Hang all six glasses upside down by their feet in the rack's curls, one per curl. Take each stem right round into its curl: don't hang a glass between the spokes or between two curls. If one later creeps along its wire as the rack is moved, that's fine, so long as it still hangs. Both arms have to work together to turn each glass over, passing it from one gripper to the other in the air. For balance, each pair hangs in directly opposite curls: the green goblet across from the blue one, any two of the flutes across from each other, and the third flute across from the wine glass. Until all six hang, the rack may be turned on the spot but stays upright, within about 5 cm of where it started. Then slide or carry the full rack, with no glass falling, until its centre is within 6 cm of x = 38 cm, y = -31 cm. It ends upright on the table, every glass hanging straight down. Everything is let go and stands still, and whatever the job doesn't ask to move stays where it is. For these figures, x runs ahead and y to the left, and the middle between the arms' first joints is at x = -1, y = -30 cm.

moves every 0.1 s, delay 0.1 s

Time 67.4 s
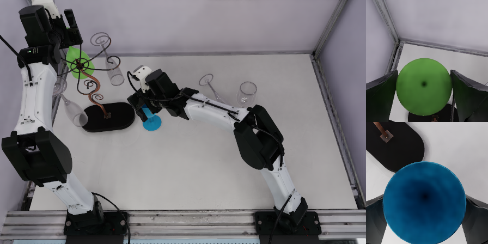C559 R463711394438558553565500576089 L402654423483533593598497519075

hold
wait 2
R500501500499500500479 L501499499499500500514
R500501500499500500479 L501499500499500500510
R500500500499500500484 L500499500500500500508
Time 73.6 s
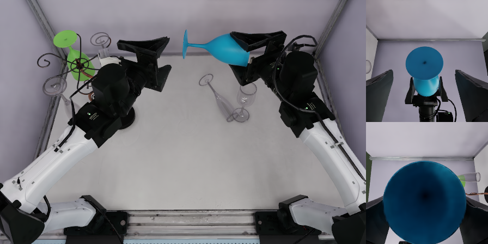C559 R530635385455502589501600498082 L487634380536503593502400503090

R481501489500493500490
R474501484500491500490
R472500482500490500490
R473500483500491500490
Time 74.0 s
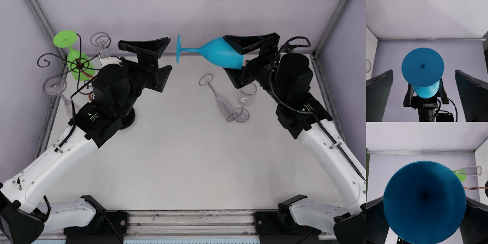C559 R524635381450503586501600497082 L487634380537503593502400503090

R480500487500493500490
R486500491500495500490
R493500495
R497499497
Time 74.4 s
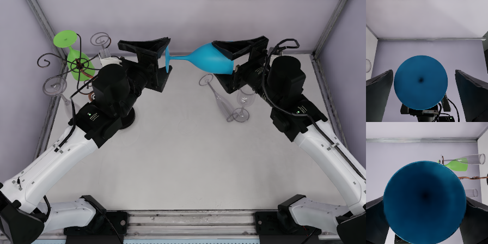C559 R518636378444503583501600497082 L487634380537503593502400503090

R498499498
R498499498
R498499498
R498499498
R499499499
hold
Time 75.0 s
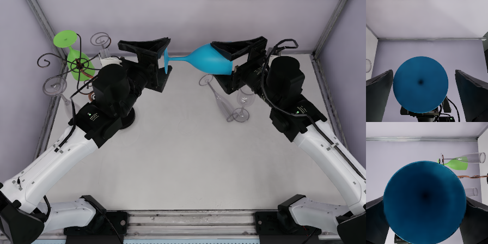C559 R518636377443503582501600497082 L487634380537503593502400503090

hold
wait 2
L499501500500500500474
L499503500500500500474
L500503500500500500481
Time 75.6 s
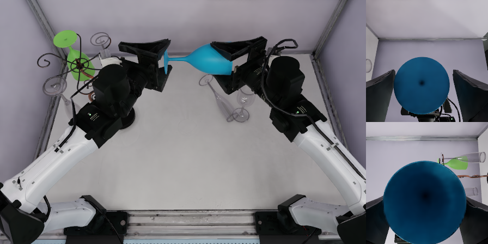C559 R517636377443503582501600497082 L487635380537504593502400503079

L500499499501501500489
R500499500500500500514 L501498499501501500490
R500498500500500500510 L500498499501501500490
R500498500500500500509 L501498499
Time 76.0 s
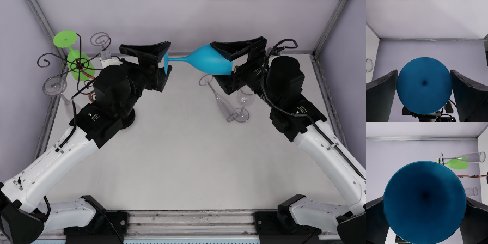C559 R517636377443503582501600497085 L487636380537504593502400504075

L501497499
L500496499
L500496499
L500496499
L500496499
R504498496 L500496499
R507498491 L500496499
R515498478 L500496499
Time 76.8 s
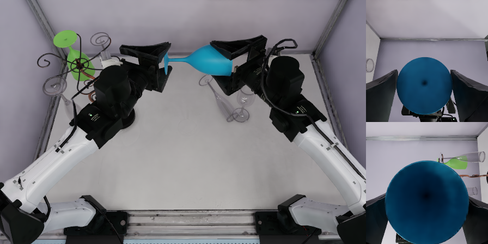C559 R517636377443504582502600497089 L487636380537505593503400504075

R524497466 L500496499
R531502459501500499500 L497497499501501503490
R534509460500501496500 L493501499500500507490
R531524475499501489500 L485504497500501517490
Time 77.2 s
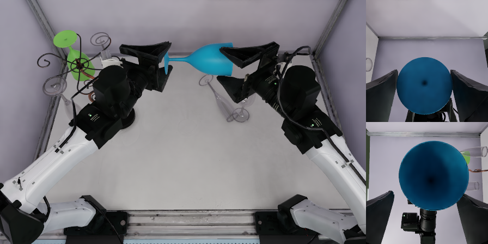C559 R524632367442500581500600500090 L487635379538503592503400503075

R527537488497501481500 L477507496500502526490
R524556506497500470500 L466507493502504538490
R523568516497500461500 L460508489503507546490
R524576522500499453500 L456514486504508554490
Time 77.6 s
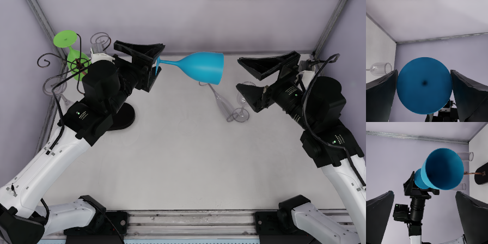C559 R534636362446506584514599502090 L480636379537510592526403501075

R527579524503498447500 L456521484504510559490
R530578524508496444500 L456527483505511562490
R534578525511496442500 L455529483505511564490
R536576526514496442500 L456527483507511561490
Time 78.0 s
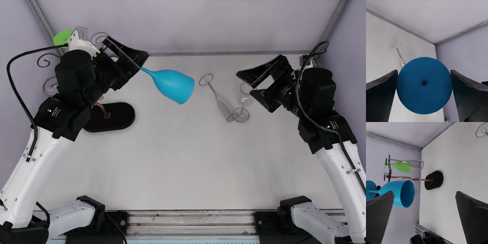C559 R542656371454528584556582504090 L465638376533522592570429492075

R537574529516496442500 L457521484509510558490
R536564533518497445500 L459518488509509549490
R533552536520497449500 L462517493509507542490
R526535536520498457500 L466523503507502531490
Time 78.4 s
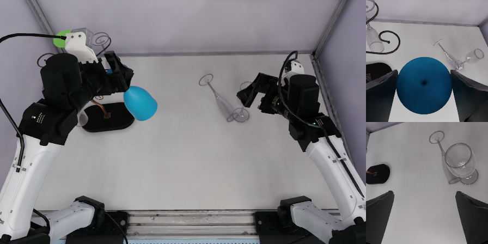C559 R551679377465541584588544516090 L452642372527529592594474480075

R520523535518499463500 L470532510504499523490
R512512529515500472500 L479529515502498514490
R508505523512501479500 L485519516502497508490
R507503514509502487500 L494507512503499503490
